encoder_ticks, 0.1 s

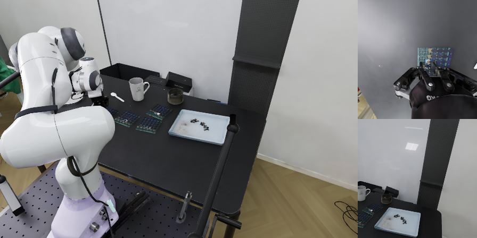R joints 49 58 -13 -89 20 145 120, 546 403 19, 0 0 -100, 99 -10 0, 35. Camera -285 -437 862, 71 31 -63, 39 -92 -1
2602,2713,1895,1039,2281,3703,3414,35

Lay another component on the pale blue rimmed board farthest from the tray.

2604,2694,1892,1025,2279,3698,3414,35
